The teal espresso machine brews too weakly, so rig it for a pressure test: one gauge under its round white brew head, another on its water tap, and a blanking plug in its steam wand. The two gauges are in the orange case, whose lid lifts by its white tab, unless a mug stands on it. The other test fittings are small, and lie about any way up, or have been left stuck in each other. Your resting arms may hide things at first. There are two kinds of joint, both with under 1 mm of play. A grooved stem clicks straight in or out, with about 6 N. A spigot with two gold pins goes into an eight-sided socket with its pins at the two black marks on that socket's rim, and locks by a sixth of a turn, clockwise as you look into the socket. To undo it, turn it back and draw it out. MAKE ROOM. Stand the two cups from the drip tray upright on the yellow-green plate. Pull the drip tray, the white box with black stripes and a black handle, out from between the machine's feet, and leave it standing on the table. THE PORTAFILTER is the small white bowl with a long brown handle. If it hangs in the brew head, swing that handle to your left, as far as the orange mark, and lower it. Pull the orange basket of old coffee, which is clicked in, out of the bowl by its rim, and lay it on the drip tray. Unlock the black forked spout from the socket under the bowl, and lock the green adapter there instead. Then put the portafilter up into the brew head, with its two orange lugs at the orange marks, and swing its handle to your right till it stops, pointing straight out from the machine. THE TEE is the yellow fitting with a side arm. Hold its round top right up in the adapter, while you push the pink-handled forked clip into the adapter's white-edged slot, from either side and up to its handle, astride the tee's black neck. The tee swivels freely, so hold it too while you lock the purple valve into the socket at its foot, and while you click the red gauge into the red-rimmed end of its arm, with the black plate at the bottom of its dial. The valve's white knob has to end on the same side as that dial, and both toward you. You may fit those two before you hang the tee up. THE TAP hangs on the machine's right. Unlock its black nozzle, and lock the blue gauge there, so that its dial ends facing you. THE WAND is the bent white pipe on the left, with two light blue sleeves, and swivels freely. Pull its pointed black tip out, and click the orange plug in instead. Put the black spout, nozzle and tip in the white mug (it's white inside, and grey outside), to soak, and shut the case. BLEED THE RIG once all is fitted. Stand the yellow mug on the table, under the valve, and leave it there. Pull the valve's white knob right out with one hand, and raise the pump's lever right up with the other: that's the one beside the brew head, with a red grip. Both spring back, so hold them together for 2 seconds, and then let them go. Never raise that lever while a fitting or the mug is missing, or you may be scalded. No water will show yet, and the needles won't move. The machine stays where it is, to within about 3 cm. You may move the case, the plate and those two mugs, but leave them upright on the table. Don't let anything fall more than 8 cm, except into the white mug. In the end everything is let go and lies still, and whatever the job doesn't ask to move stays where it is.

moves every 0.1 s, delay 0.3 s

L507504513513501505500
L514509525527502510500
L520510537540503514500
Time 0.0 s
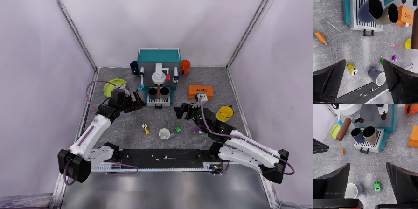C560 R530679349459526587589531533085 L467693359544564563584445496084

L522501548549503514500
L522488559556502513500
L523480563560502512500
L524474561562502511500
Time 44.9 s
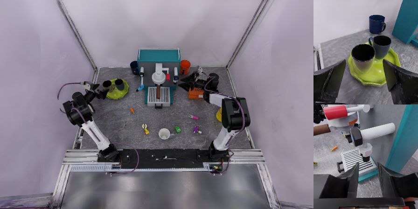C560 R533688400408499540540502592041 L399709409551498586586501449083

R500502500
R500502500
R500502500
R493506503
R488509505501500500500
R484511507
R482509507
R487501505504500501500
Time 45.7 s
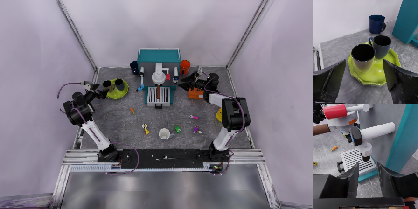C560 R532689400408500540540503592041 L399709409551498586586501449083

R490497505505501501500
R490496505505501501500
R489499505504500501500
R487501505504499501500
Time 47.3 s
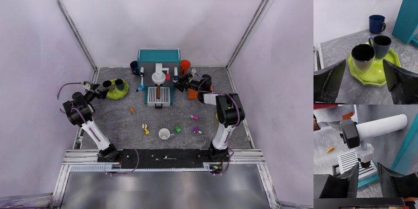C560 R525694404408499540540502592041 L399709409551498586586501449083

R500500500500500500460
R500500500500500500460
R500500500500500500473
R501500501500501499480
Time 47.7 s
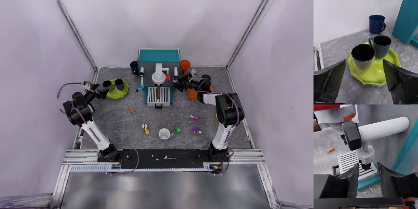C560 R524694404408498540540501592034 L399709409551498586586501449083

R501500501500501499480
R501501501500501499480
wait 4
R501501501500514500490
R500501501500527500490
R501502501499540500490
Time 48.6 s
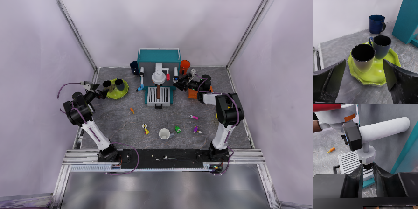C560 R524694403408498539539501592021 L399709409551498586586501449083

R502502502500546500490
R502502502500547501490
R502502502500547501490
R503502501500547501490
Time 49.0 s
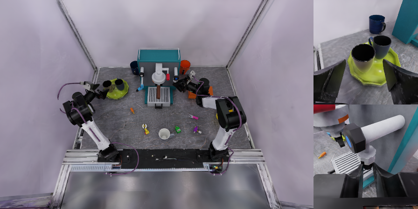C560 R524694404420500560560501580021 L399709409551498586586501449083

R503502501501547501490
R502502499501546501490
R501502499501545502490
R500501498501532502490
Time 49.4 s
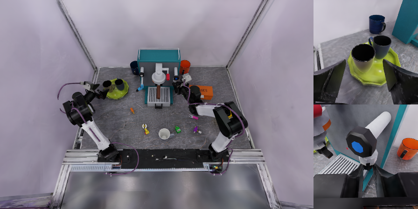C560 R525694404457501590590498543021 L399709409551498586586501449083

R498500497502520502490
R497501497502507502490
R495502498502500503490
R494506498502495503490
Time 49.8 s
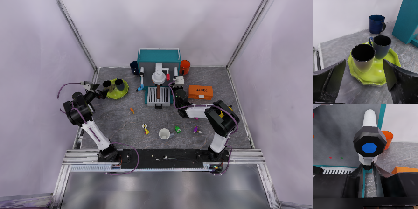C560 R527695404499501600600495501021 L399709409551498586586501449083

R494510498502492503490
R494518498502491503490
R495526498501489503490
R495526498501490502490
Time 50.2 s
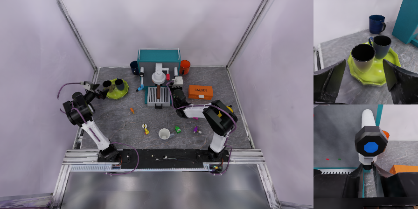C560 R527695404504501600600494496021 L399709409551498586586501449083

R495519497500492502490
R495506498502493504490
R496498498503495505490
R498498499503495505490
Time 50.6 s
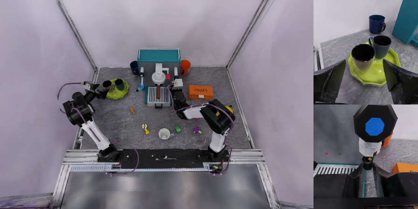C560 R526701404499502600600493501021 L399709409551498586586501449083

R498499498503496504490
R499499499503496504490
R500498500502498504490
R500499501501499503490
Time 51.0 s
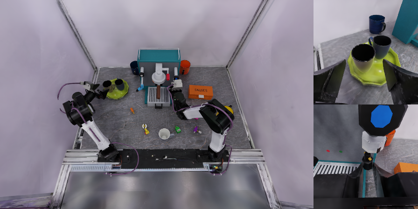C560 R525702403496501600600494504021 L399709409551498586586501449083

hold
hold
R500502500
R501503500
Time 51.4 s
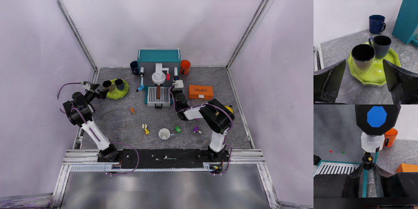C560 R525701404494499600600497506021 L399709409551498586586501449083

R501503500
R501503500
R501503500
R501502500
R501502500
R501502500
R501502500
R501502500
R501502500
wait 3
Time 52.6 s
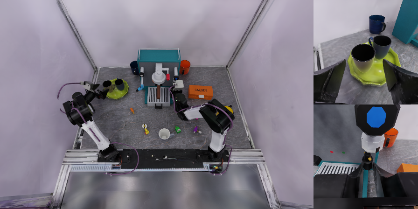C560 R525701404493499600600498507021 L399709409551498586586501449083

hold
hold
R496501484497494495490
R493502469494488489490
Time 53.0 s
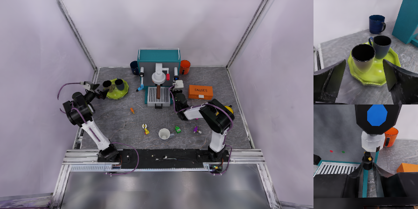C560 R525701403493500600600497507021 L399709409551498586586501449083

R489502448489479482490
R483491435487472478490
R476486428486466476490
R476495426484463473490
R479511425480462469490
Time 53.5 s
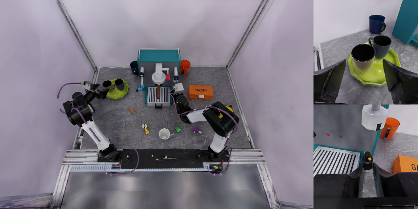C560 R526706395486511598598487515021 L399709409551498586586501449083

R482523423477461465490
R483525421476460465490
R483515421478460467490
R483505420479460470490
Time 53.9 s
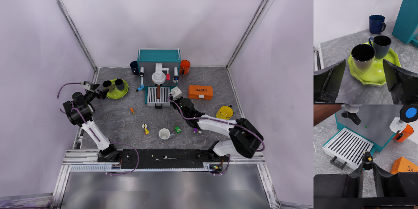C560 R521699376460527587584472547021 L399709409551498586586501449083

R485502417479460471490
R487501415478461472490
R490501414478461472490
R494510424479467475490
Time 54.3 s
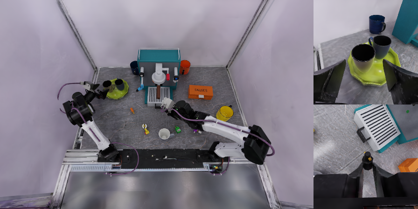C560 R515703355446559560550465579021 L399709409551498586586501449083

R498518433481472477490
R504526455486482484490
R504527472492489491490
R502515486496494498490
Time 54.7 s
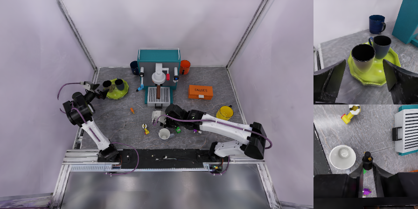C560 R509703333447580527511474596020 L399709409551498586586501449083

R500509491498495500490
R495500494499496503490
R493496495500496504490
R493497495500496503490
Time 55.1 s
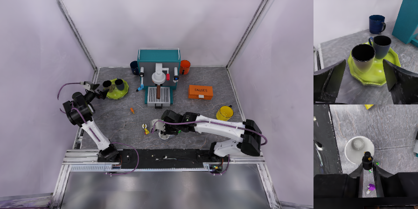C560 R512711325456589515499483599021 L399709409551498586586501449083

R494497495500497503490
R495497495500497503490
R496498496500498502490
R498498498
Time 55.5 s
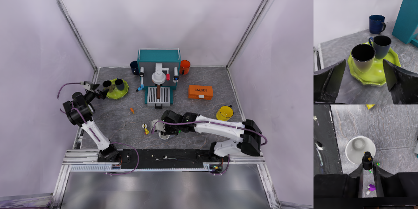C560 R511712325455588514498483599021 L399709409551498586586501449083

R499497499
R500497500
R500497500
R500498500
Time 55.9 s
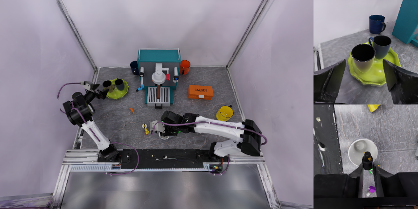C560 R510712324454588513496484599021 L399709409551498586586501449083

hold
hold
hold
R500500501500500500516
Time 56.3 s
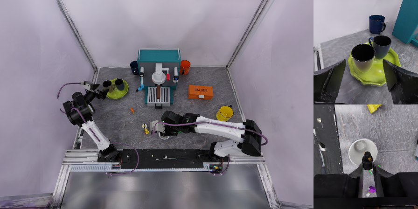C560 R510711324453588513496483599021 L399709409551498586586501449083

R501500501500500500516
R500500501500500500515
hold
hold
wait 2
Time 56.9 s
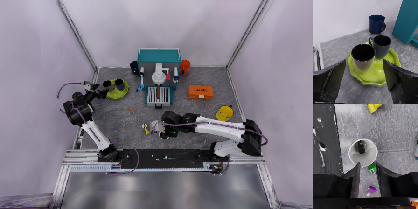C560 R510711324453588513496483599035 L399709409551498586586501449083

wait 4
R500486500 L518496496495504506460
R500472500 L536491492489509511460
R500469500 L555486487485516516463
R501471500 L567481484483522520491
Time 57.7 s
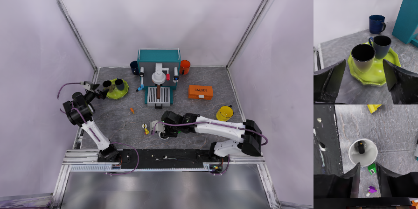C560 R510711324453588513496483599035 L399710409551498586586502449078

R505486498 L568490481481527520494
R507494497499500497500 L568500478477530520500
R505496498 L573503472475536520500
R503495499 L581497466476542521500
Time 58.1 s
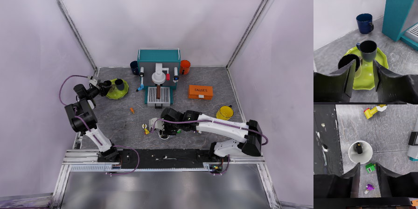C560 R508704324451586514496482598035 L412702408561512579578511438037

R502495500 L587489462478549520500
R502494500 L590489458479554518500
R501495500 L592494453478558514500
R501496500 L593496447476561511500
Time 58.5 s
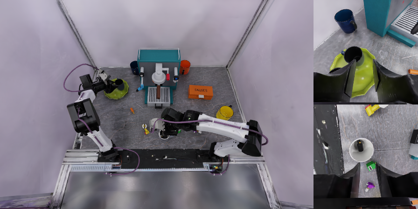C560 R510704324453587513496483598035 L426699408573531562561513422036

R501498500 L576496448479552507500
L559493450482541504500
L542493452484531501500
L525495457486519499500
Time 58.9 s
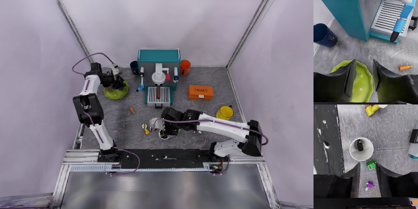C560 R510703324453587513496483599035 L442697408583546532530513405036

L509497464488509498500
L502497475491504498500
L501497483493502498500
L501497486493501498500
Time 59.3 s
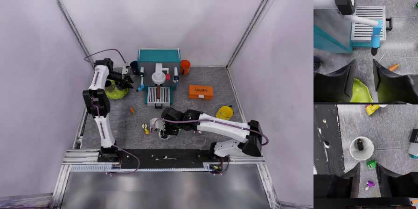C560 R510703324453588513496483599035 L455696401586551503500506400036

L501497488494501498500
L501497490494500498500
L500497493496500499500
L500497497
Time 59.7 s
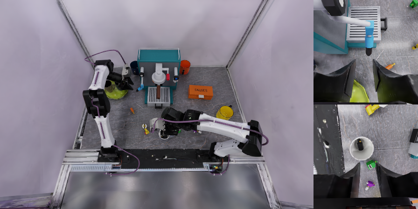C560 R510703324453588513496483599035 L455696398586551500498503400036

L501497499
L501498501
L501499502
L501499502
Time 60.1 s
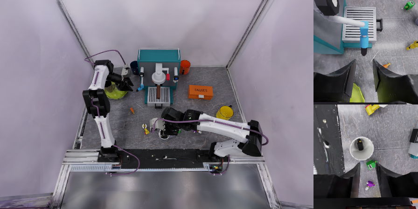C560 R510703324453588513496483599035 L455696395586550497498499400036

L501499502
hold
hold
hold
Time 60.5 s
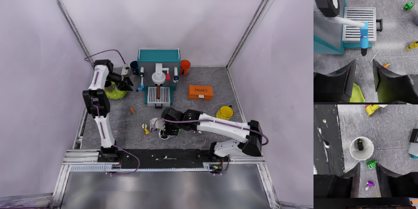C560 R510703324453588513496483599035 L455695396586550497498499400036

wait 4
L507506501
L512511501500501500500
L515515500
L516515500500502500500
L513510499
L511508499
L509508499
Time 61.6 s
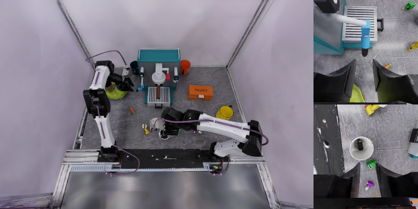C560 R510703324454588513496483598035 L457698396586550497498498400036

L509509498
L511507498
L511507498
L510505497
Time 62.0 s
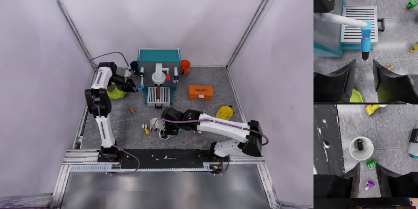C560 R510702324454588513496483598035 L459701396586550496497498400036

L508502498
L506498498
L505496498
L505495497
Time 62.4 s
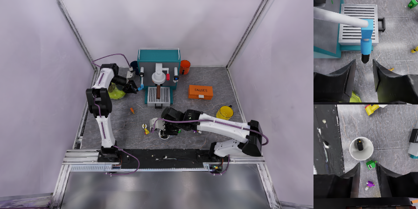C560 R510702324453587513496483598035 L461705396586551495497497400036

L505495496
L504494496
L503493498
L501492499
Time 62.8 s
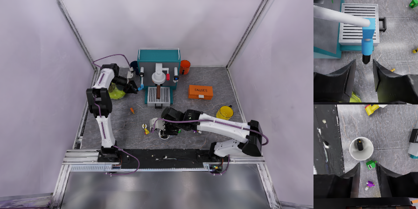C560 R510702324453587513496483598035 L461705396586551496497497400036

L500495500
hold
L500502500
L500503500
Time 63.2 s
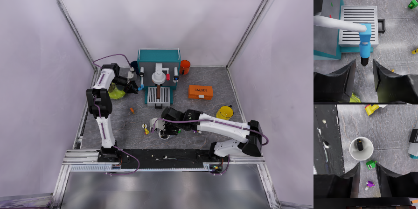C560 R510702324453587513496483598035 L462704396586551496496499400036

L500503500
L500503500
L500503500
L500503500
L500502500
L500502500
L500502500
L500502500
L500502500
L500502500
L500502500
L500502500
L500502500
L500502500500500500463
L500502500499500500463
L500502500500500500476
L500502501500500500485
